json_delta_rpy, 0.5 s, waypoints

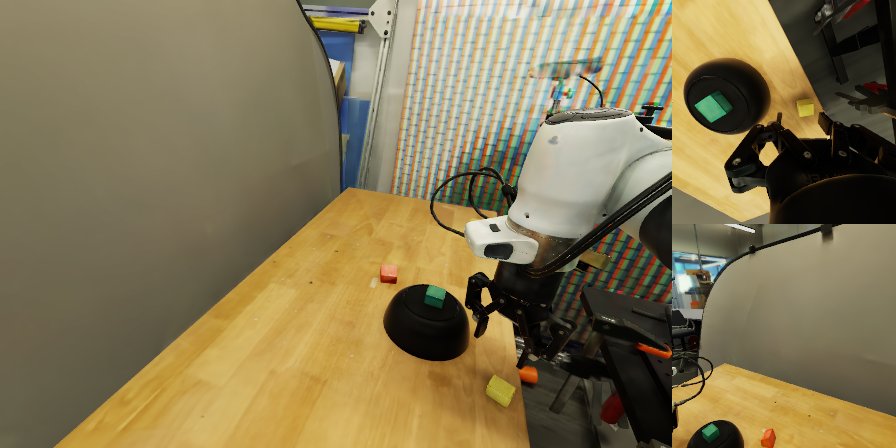R 377 41 86, 0 1 -100, -88 47 0, 61. Camera 459 462 463, 40 -80 -45, -89 -46 3

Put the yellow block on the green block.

{"arm": {"position": {"x": -19.6, "y": 16.5, "z": -28.0}, "rotation": {"roll": -0.3, "pitch": -0.2, "yaw": 9.6}}}
